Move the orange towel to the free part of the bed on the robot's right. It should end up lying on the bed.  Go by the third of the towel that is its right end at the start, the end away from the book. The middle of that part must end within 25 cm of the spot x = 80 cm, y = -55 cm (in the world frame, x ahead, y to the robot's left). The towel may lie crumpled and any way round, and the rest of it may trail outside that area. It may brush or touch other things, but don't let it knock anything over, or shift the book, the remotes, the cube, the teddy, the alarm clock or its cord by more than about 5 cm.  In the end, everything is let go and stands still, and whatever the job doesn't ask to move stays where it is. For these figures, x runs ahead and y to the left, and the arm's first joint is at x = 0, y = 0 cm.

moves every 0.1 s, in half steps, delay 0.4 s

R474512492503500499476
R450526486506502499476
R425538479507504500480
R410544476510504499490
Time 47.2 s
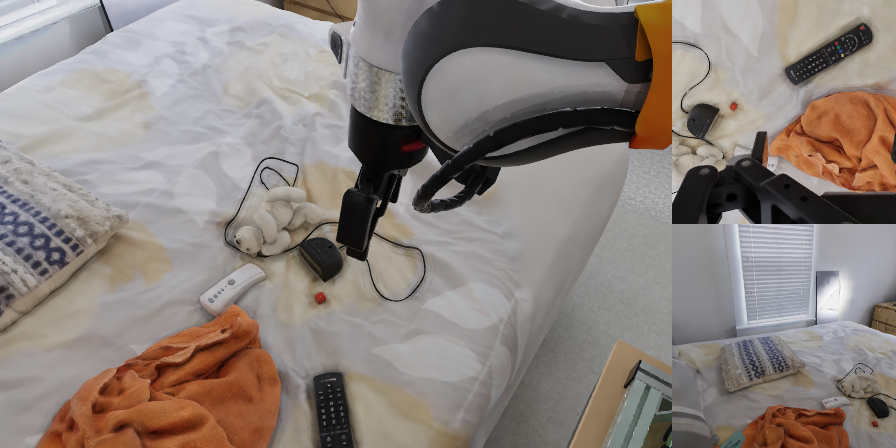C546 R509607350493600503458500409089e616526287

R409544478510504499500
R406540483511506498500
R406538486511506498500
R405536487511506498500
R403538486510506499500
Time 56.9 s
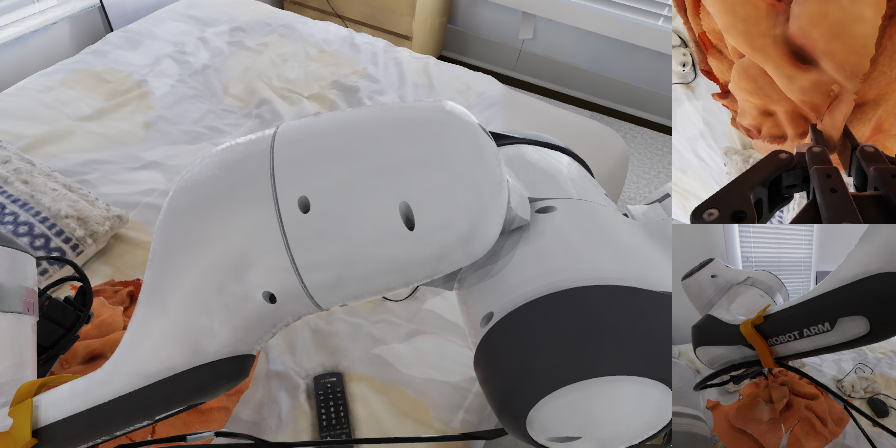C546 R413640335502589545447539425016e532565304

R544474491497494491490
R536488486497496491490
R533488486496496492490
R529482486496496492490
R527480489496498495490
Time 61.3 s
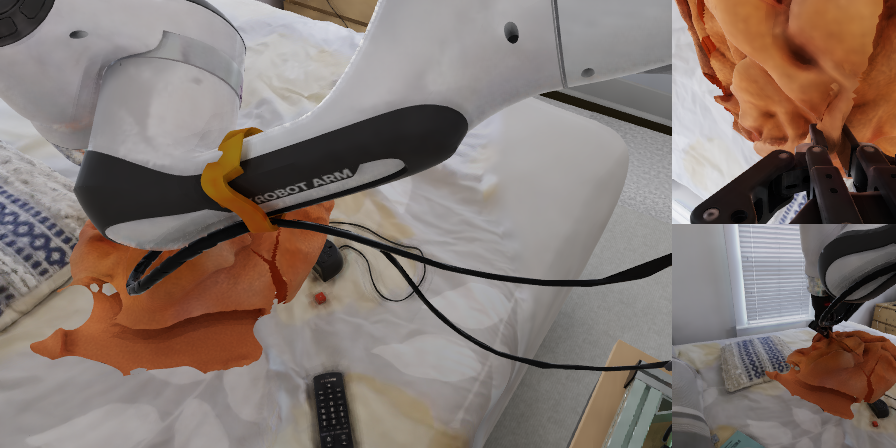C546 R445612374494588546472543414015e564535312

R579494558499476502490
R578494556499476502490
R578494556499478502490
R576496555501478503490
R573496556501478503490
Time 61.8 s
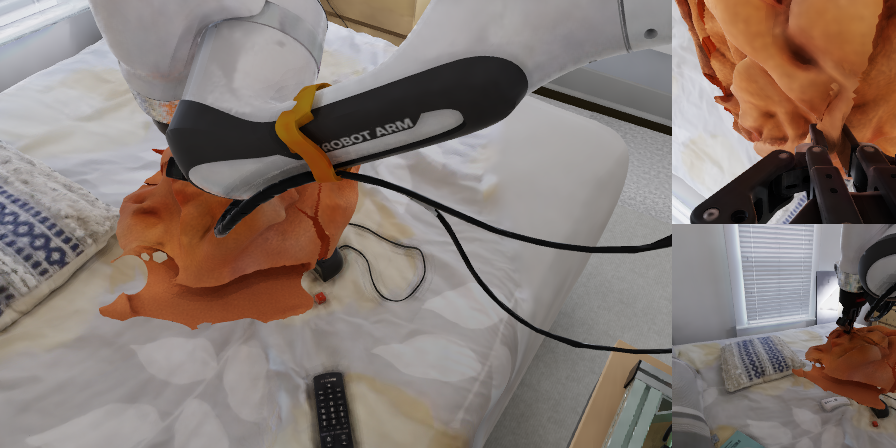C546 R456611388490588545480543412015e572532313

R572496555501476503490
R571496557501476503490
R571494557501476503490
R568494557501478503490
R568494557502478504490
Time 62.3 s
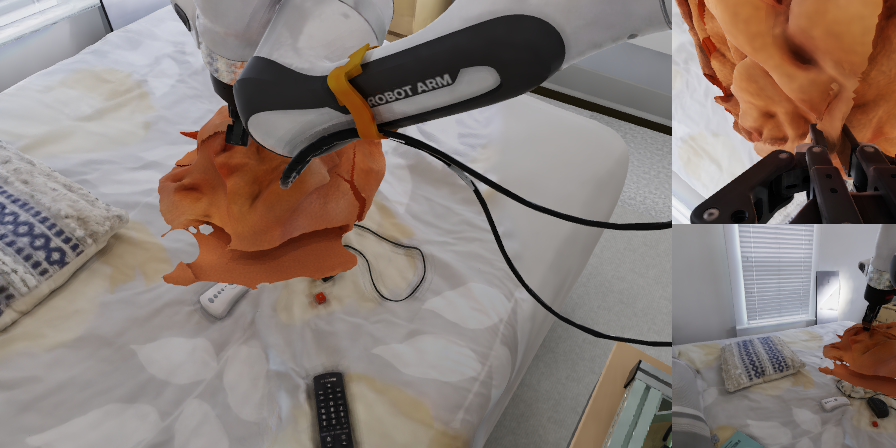C546 R470611404485589543491542410015e578529314

R565494558502478504490
R565494558502478504490
R564492559503478502490
R563492561503478502490
R560492562505478503490
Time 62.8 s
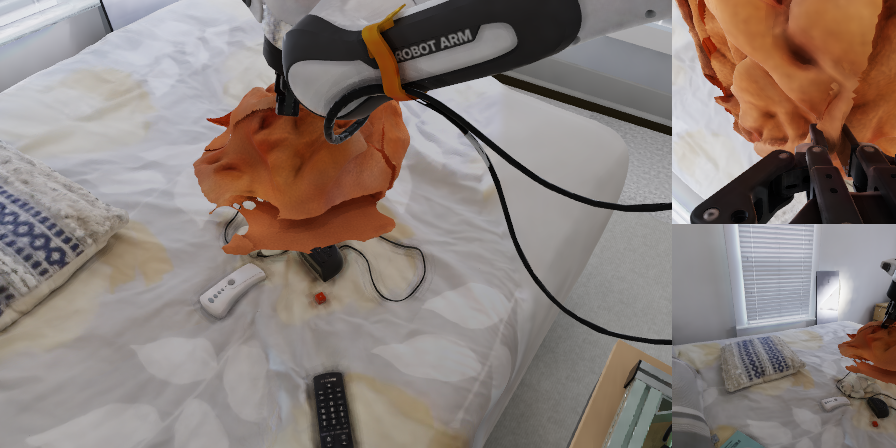C546 R482611418481589540500541409015e582529316

R557494567504478505490
R554494570504478505490
R552496573505478503490
R549494581505478503490
R546494583505480503490
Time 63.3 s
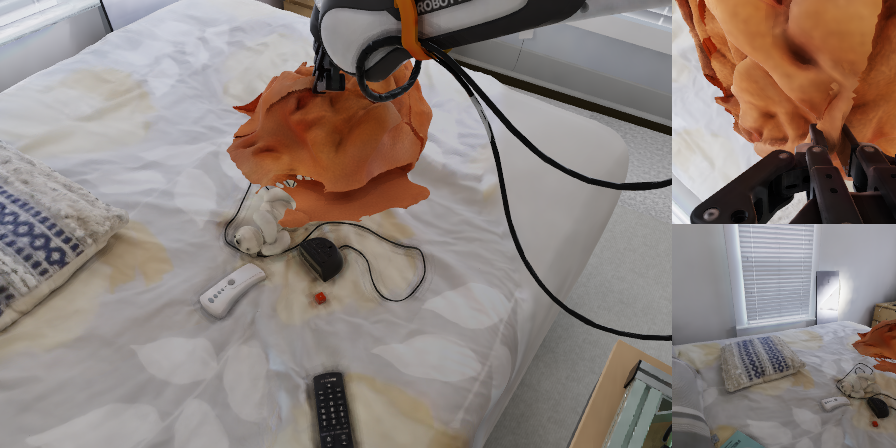C546 R494611431477590537510540409015e584529318

R546496586505480503490
R547496584503480502490
R548496583502480501490
R548496583502480501490
R547498584502480501490
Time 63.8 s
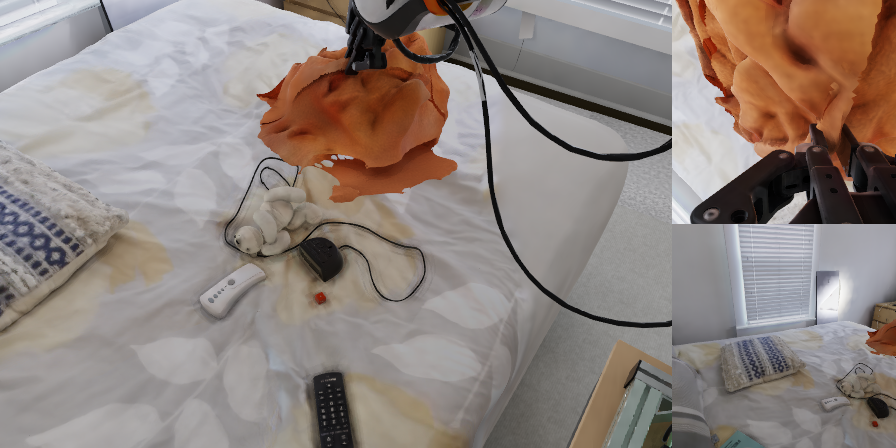C546 R506611444471589535520541411015e585530322

R546498583502480501490
R546506583502480501490
R544510585501482503490
R544514585501482503490
R544522585501484503490
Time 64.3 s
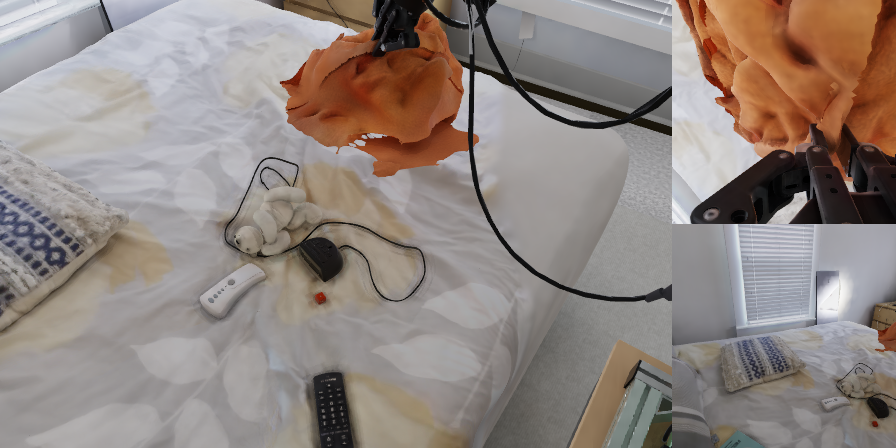C546 R517611458468589532529542414015e585533330

R543530584501484503490
R539534582502484504490
R536542579501486506490
R536546577501488506490
R532548574501488506490
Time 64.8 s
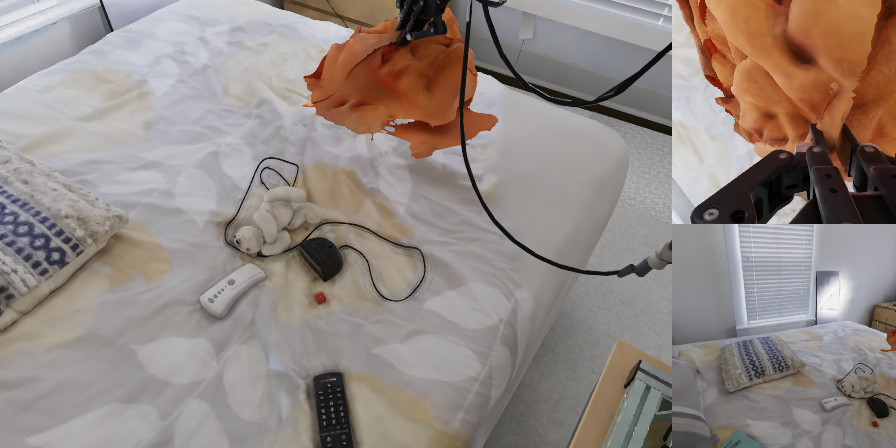C546 R528614470466589529536541416015e585538339

R530554570501490506490
R528558569501492506490
R528560567500492507490
R529562565500492507490
R530564563500492507490
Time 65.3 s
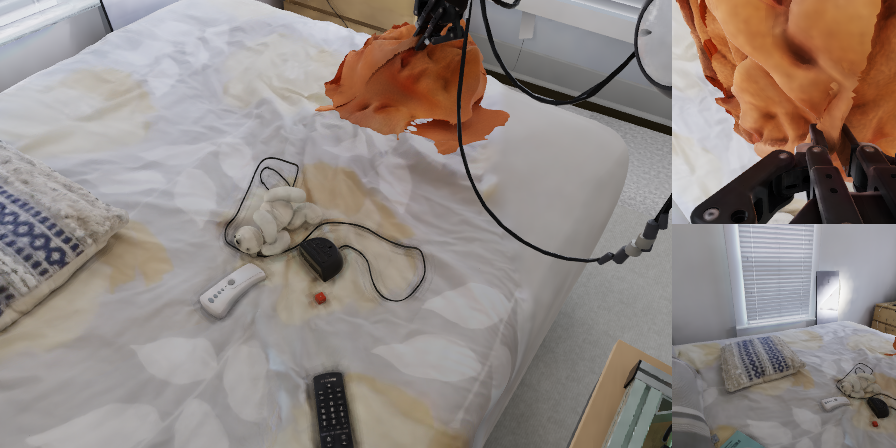C546 R538624484465590527542540419015e585547351

R529564560502494508490
R528570548500494507490
R527576532498494506490
R524578521497496505490
R521578504494496506490
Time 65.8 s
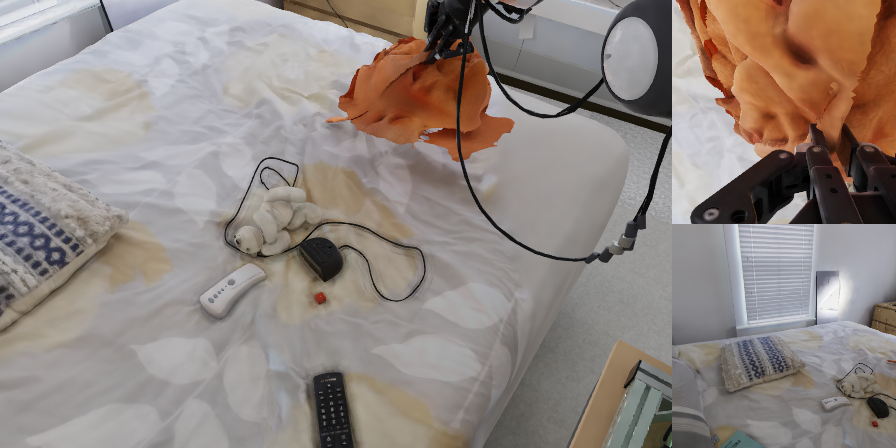C546 R546637494465590525545539420015e587558361

R518578491492498504490
R517578478492498502490
R509554482495498504490
R510550478495500504490
R511546476496500502490
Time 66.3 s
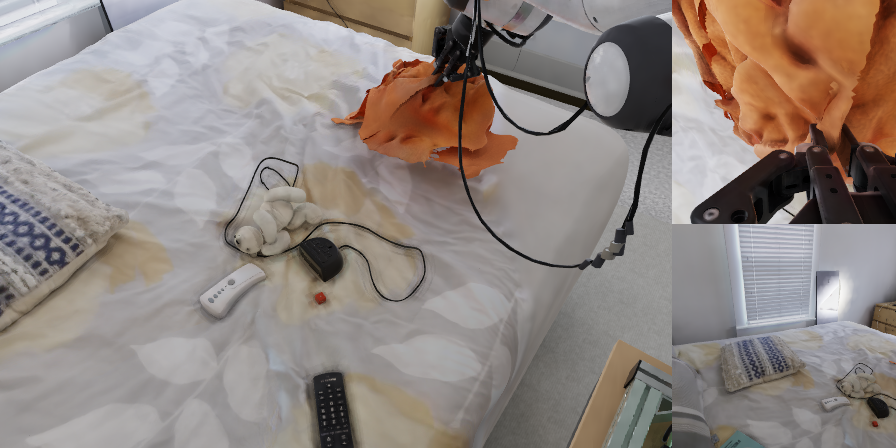C546 R552652498466591522547537420015e588566367

R512546474496500502490
R512544474
R511536481499500502490
R509530482
R508526484
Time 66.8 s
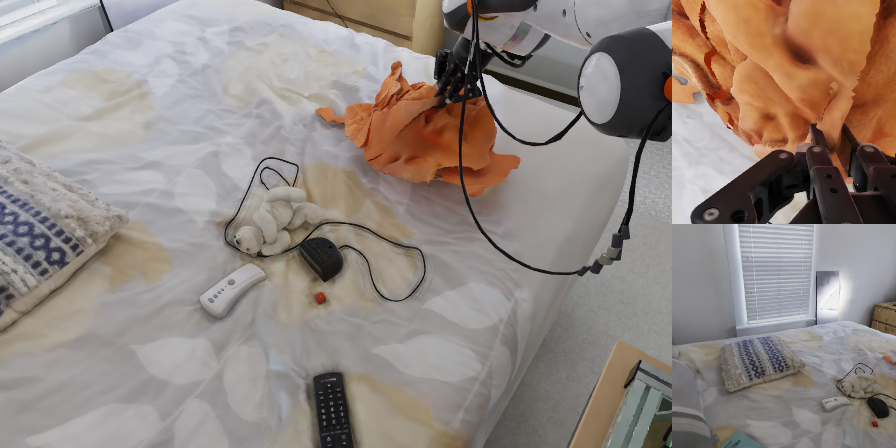C546 R555664494467593517548531418015e588570369

R508526484498502503490
R509528482
R509530482
R511530481
R509528482498502503490
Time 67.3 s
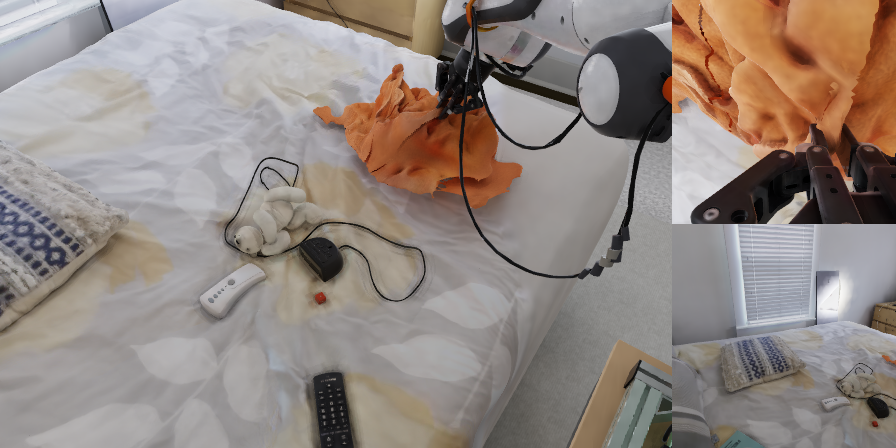C546 R556669492468594515549530418015e588570369

R508522484
R506518487
R505516489
R505514489
R505514489
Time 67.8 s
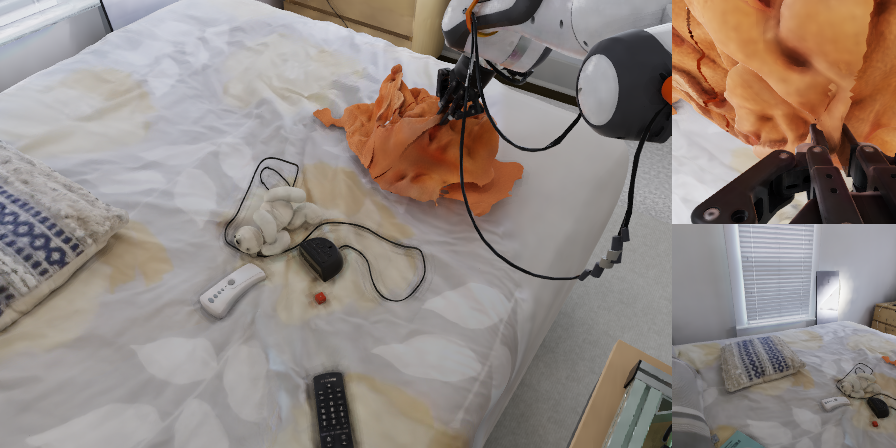C546 R557672491469594514550528418015e588571369

R505512489
R504506491
R502500494
R501494496
R499492497
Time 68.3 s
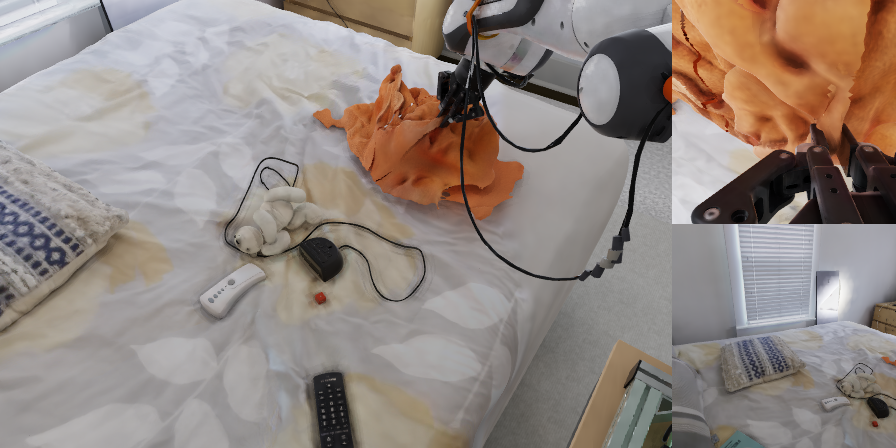C546 R557673490468594514549529418015e589571369

R498492496
R498492496
R498492499
R498494499
R497494501
